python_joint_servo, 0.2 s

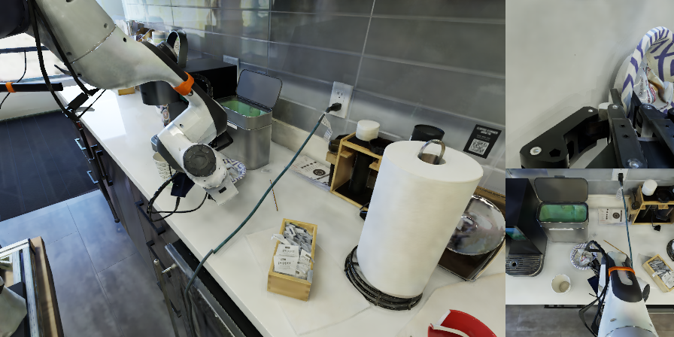R joints -4 23 3 -126 91 144 -37, 612 69 27, 44 58 -68, 54 44 72, 11. Camera 260 -571 539, 52 67 -53, 80 -61 1
arm.servo_j([-0.075, 0.395, 0.044, -2.192, 1.584, 2.513, -0.645])
arm.gripper.move(0.011)

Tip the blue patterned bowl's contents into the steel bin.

arm.servo_j([-0.104, 0.396, 0.049, -2.198, 1.662, 2.438, -0.738])
